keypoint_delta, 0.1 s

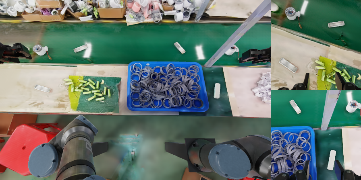R 434 422 285, 2 93 37, 100 1 -7, 47. L -450 424 300, -6 92 39, 95 -6 29, 48. Camera 755, -1 93 36, 100 1 0

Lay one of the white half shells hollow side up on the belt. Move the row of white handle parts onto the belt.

R524598504505510472495511462 L461598514478510483508512445
